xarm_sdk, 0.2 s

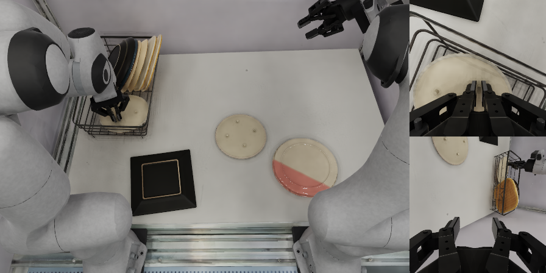R 594 -285 286, -1 79 -61, 0 61 79, 48. L 423 340 86, -15 -1 -99, -37 93 5, 8. Camera -154 5 973, 48 3 -87, -1 -100 -4
right.set_servo_cartesian([593.5, -284.5, 285.8, 127.7, -0.5, -179.7])
right.set_gripper_position(483)
left.set_servo_cartesian([423.4, 339.6, 85.7, 177.3, -8.4, -158.2])
left.set_gripper_position(76)

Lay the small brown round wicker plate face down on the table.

right.set_servo_cartesian([593.8, -284.5, 285.7, 127.7, -0.5, -179.7])
right.set_gripper_position(484)
left.set_servo_cartesian([431.7, 338.6, 94.5, 175.8, -11.6, -157.9])
left.set_gripper_position(1)
